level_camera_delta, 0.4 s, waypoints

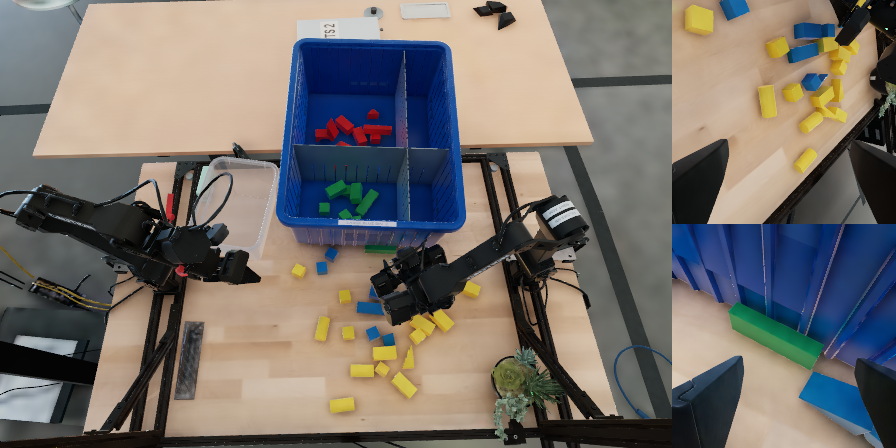R 144 953 368, -28 62 74, 90 -10 42, 58. L -195 789 263, 67 74 -8, 70 -66 -27, 67. Camera 1026, -1 90 44, 100 1 0

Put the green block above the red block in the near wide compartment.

R490512518499517512499 L457516440483537480501
